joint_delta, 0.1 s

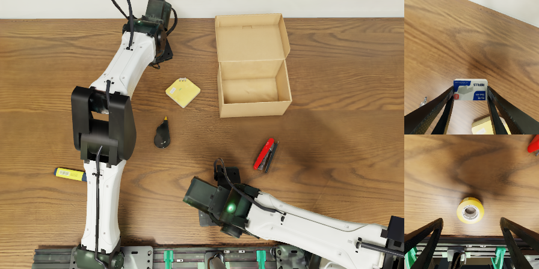R joints 64 88 48 -47 5 59, 124 -32 54, 10 0 -100, 7 -100 0, 91. L joints -12 143 125 -49 -16 -32, 572 183 62, 41 21 -89, 40 -92 -3, 52. Camera 66 34 789, 33 -1 -94, -1 -100 0

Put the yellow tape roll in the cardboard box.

R508523454568501510500 L483396409515544546459
